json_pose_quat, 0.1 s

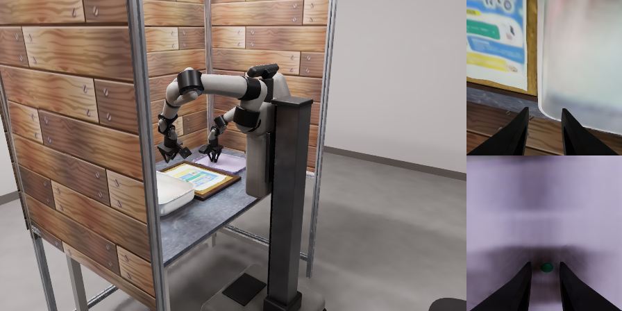R 517 -210 16, 0 -1 -100, 100 5 0, 25. L 406 214 174, 34 -16 -93, -7 98 -19, 29. Base. Camera -768 1194 739, 59 -73 -34, -78 -63 0
{"right": {"position": [0.517, -0.210, 0.016], "rotation": [0.005, 0.690, 0.724, -0.003], "gripper": 0.025}, "left": {"position": [0.406, 0.214, 0.174], "rotation": [0.167, -0.053, 0.981, -0.089], "gripper": 0.029}, "base": [0.000, 0.000, 0.000]}

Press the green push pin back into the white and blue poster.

{"right": {"position": [0.518, -0.209, 0.017], "rotation": [0.003, 0.690, 0.724, -0.001], "gripper": 0.003}, "left": {"position": [0.406, 0.213, 0.174], "rotation": [0.166, -0.052, 0.981, -0.088], "gripper": 0.030}}
